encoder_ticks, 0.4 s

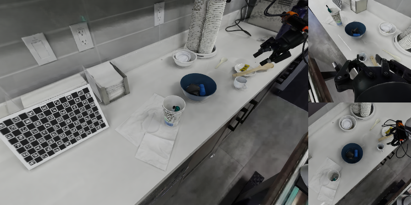R joints -4 -6 -35 -136 47 121 61, 456 -191 165, 42 53 -74, 78 -62 0, 66. Camera 268 600 567, 52 -42 -74, -63 -78 0
2001,1982,1644,496,2584,3427,2740,66

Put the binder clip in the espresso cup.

1995,1898,1690,474,2438,3471,2889,88
